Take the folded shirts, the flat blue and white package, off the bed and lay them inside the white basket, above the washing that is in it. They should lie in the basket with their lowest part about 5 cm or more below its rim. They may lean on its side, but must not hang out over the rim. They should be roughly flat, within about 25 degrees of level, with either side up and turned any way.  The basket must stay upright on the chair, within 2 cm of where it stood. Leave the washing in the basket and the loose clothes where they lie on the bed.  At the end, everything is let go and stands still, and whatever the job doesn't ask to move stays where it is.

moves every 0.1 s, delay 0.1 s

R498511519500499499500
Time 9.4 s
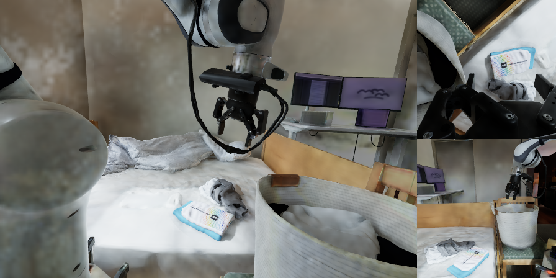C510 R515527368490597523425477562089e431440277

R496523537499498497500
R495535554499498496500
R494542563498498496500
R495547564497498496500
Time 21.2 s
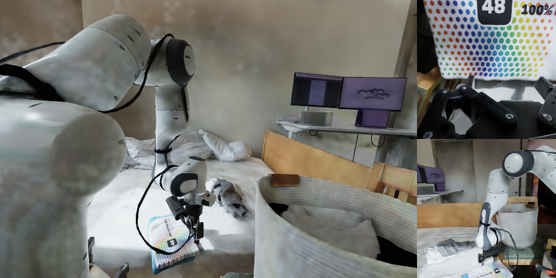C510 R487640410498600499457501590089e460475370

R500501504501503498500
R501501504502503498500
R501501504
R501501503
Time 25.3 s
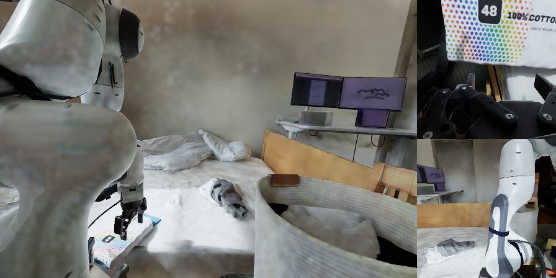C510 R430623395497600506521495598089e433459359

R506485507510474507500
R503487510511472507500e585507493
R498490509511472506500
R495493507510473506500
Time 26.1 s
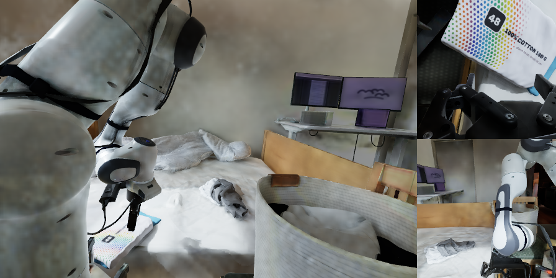C510 R429616401477595519476475594089e469460354

R493492508511474506500
R493492507511473506500
R492492507511473507500
R492492506510473507500
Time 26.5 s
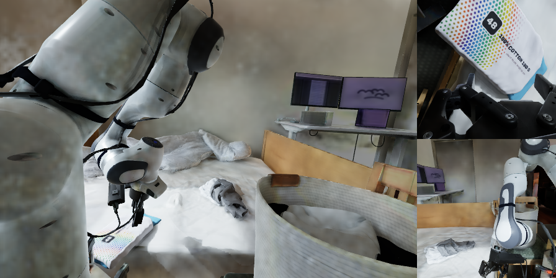C510 R428613404468592523457464583089e479462349

R491491506510473507500
R491491507510473507500
R492490509510473508500
R492490510511473508500
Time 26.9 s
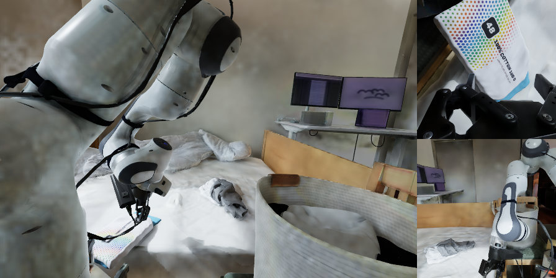C510 R426610405457587522441454566089e487464344

R493490512511473508500
R493490512511473508500
R493490512511473508500
R493489512512473508500
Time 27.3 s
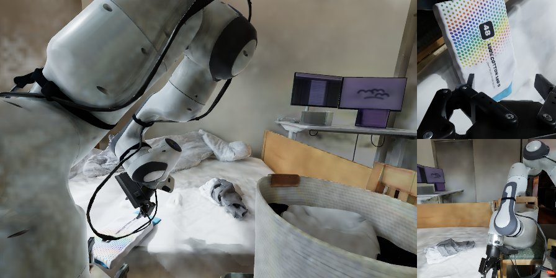C510 R424607408446582518431444546089e494467339

R493489512512473508500
R493489512512473508500
R494489512512473508500
R496492509509480506500
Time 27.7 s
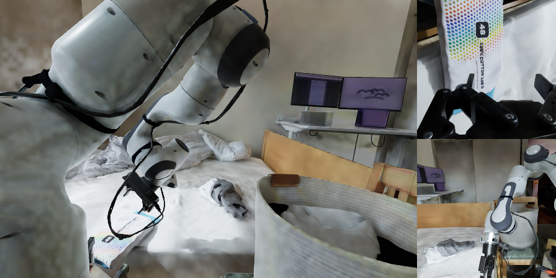C510 R422604410437577512426436522089e498470336

R498495507506487504500
R499498503504492502500
R500499501503494502500
R501499500502495501500
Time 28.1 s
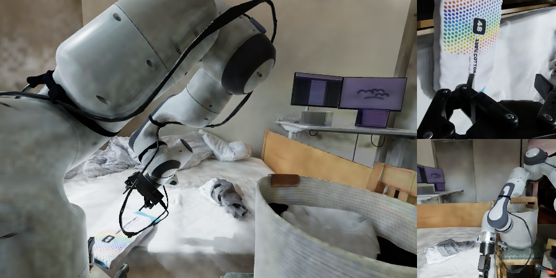C510 R421603412434575511427434514089e501473335

R501499500502496501500
R502499501501497501500
hold
hold
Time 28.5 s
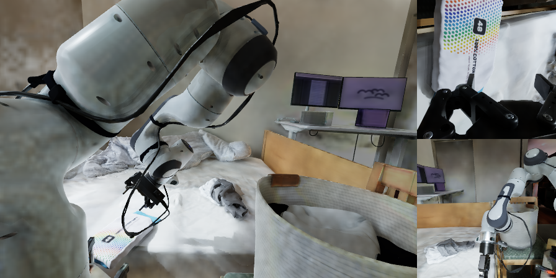C510 R422603412434574509427433511089e501473335

hold
hold
hold
hold
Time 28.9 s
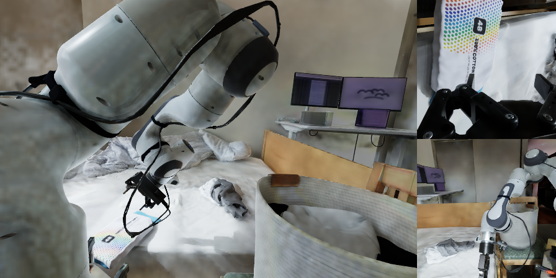C510 R422603412433574509427433510089e501473335

hold
Re489489506
Re478480512
Re467472517
R502501499499499497500e457465521
R505501499499498495500e450461522
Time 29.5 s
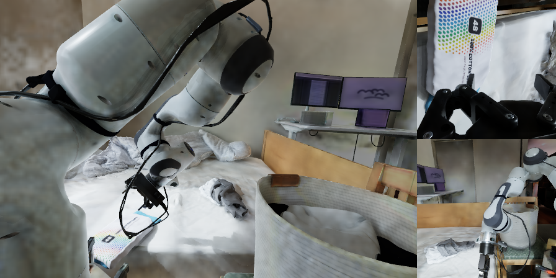C510 R420603413430571510430429511089e497470338

R507501498499499495500e447462520
R507500498500499496500e448465517
R506500497e451471514
R504501497e454477513
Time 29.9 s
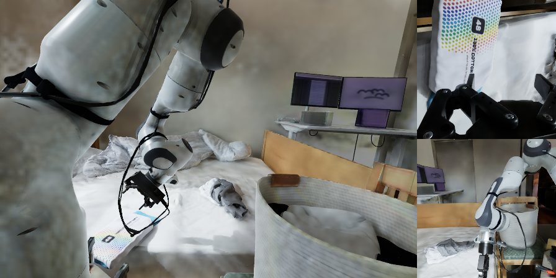C510 R421603413434575508426434510089e482460343

R501502497e457483513
R498503498e458487513
R497503498e458490514
R496503499e456491513
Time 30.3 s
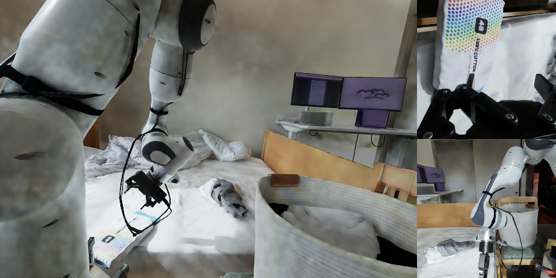C510 R422603412434575509426434510089e468454347

R497502500e454492512
R498501500
hold
hold
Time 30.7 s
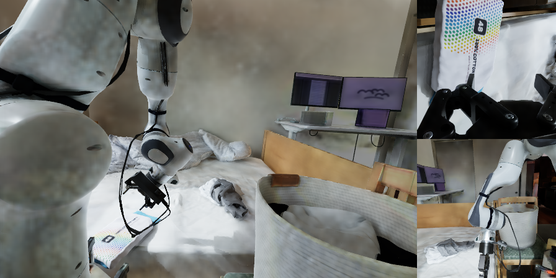C510 R421603412434575508426433509089e458452349

R502502499
R502502498
R501502499
R498502499
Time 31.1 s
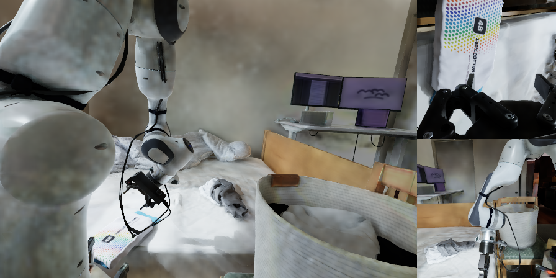C510 R422603412433574509427433510089e457452349

R497502499
R498502499
hold
hold
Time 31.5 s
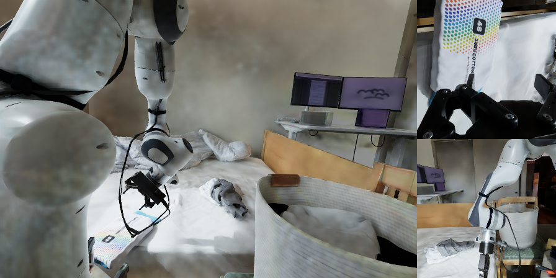C510 R421603412433574509427433510089e457452350

R501502500
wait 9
R504509490500501507500
R508517478500502514500
R507516479500502514500
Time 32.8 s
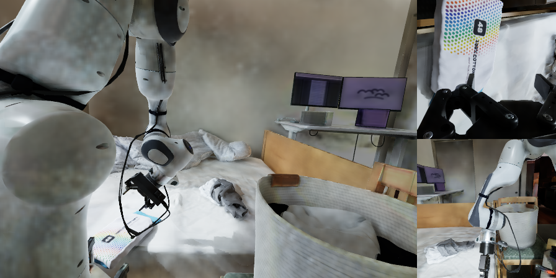C510 R422604410431572509429431510089e459454351

R509521474501502518500
R507522472501502521500
R503516480502501517500
R505519480502502519500
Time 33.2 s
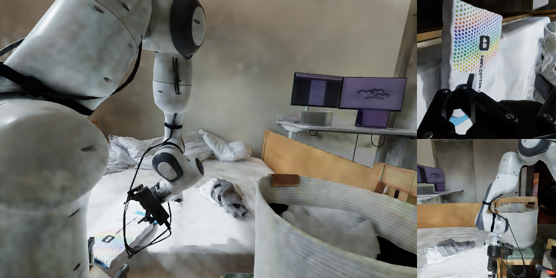C510 R425611401420560510441420512089e469461354

R505521478502501522500
R505526477502501524500
R507532476502501524500
R506539482501500518500
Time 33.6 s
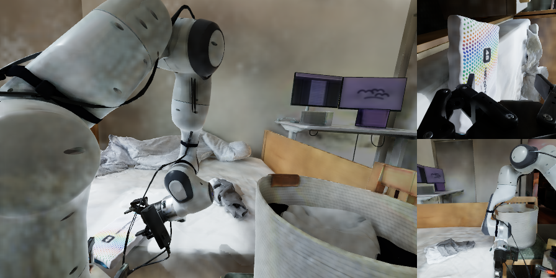C510 R427618393411543513458410513089e480473358

R503543488501499512500
R499544495501498507500
R495543500501498504500
R487533503501498503500
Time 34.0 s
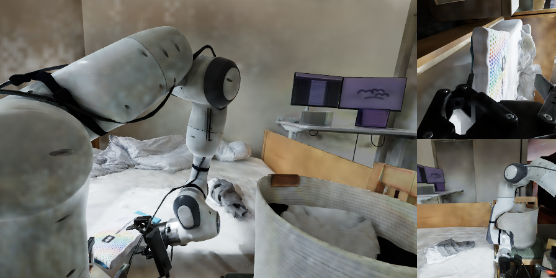C510 R428631390408536515466407513089e489488361

R480526503501497502500
R473517504
R468509507
R465504509
